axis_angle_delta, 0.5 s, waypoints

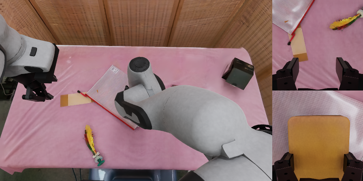R 512 -18 57, 0 -1 -100, -21 -98 1, 58. L 414 259 390, 0 0 -100, -100 -2 0, 50. Camera 230 -12 851, 37 1 -93, 4 -100 1

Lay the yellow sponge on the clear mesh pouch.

right position: 0.8 0.4 -2.1; rotation: 0.49 0.17 0.85 1.4; gripper: 1.7
left position: 0.0 0.0 0.0; rotation: 0.97 0.13 -0.20 0.1; gripper: 5.0
